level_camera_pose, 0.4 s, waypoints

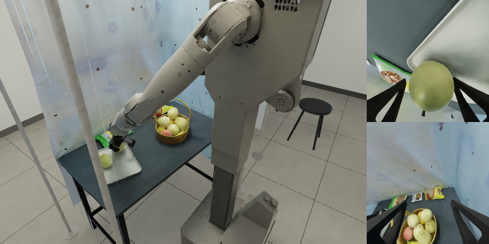R 50 596 1455, -74 34 57, 67 31 68, 89. L -404 954 1143, -18 91 37, -29 31 -90, 89. Base. Camera 1003, 0 56 83, 100 0 0
R512649614426534557567531568089 L399739536482591537471531410089 B500500500

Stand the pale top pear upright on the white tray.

L401723533483596524491523403090 B500500501
